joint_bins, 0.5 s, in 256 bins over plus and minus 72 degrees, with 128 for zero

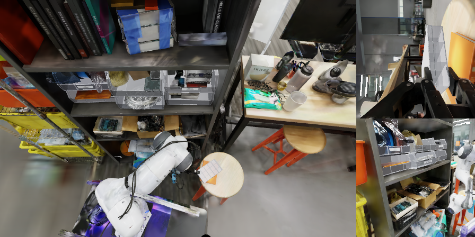R joints -32 80 17 -115 -117 70 94, 332 -312 -254, 2 -100 0, -1 0 -100, 26. Camera 13 -248 1055, 48 12 -87, 25 -97 0

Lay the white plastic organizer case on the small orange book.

131 132 126 134 129 130 129 0
